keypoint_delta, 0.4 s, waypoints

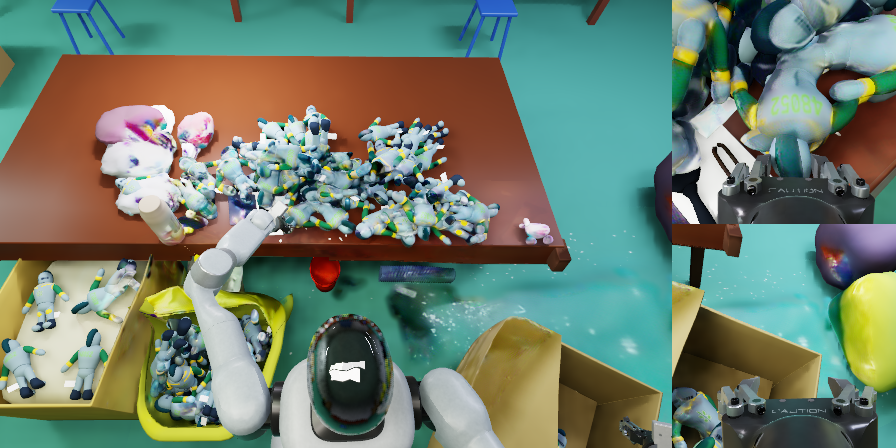R 835 1130 64, 52 74 42, 85 -44 -29, 80. L -179 1376 815, 24 84 49, 75 17 -65, 45. Camera 1673, 1 86 51, 100 -1 0

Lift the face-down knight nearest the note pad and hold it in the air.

R500499500496502502504499499 L503466498452505510519520454
